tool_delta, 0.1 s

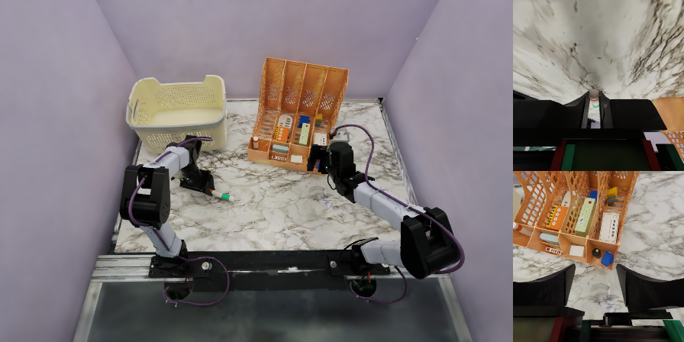R 241 822 531, -7 49 87, 100 9 3, 85. L -181 910 441, 10 99 -4, 30 0 95, 19. Camera 944, 0 86 50, 100 0 0

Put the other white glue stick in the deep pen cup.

R500500500500500500501 L477524459483518514494
